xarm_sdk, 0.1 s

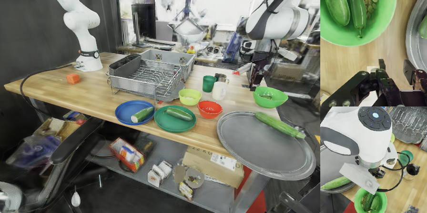R 561 -188 115, -8 1 -100, -66 75 6, 34. Camera 174 518 436, 74 -39 -55, -46 -89 2
arm.set_servo_cartesian([561.4, -187.7, 114.9, 176.5, -3.1, -138.3])
arm.set_gripper_position(324)

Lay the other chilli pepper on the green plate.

arm.set_servo_cartesian([539.1, -264.6, 122.4, 176.9, 0.1, -133.9])
arm.set_gripper_position(321)
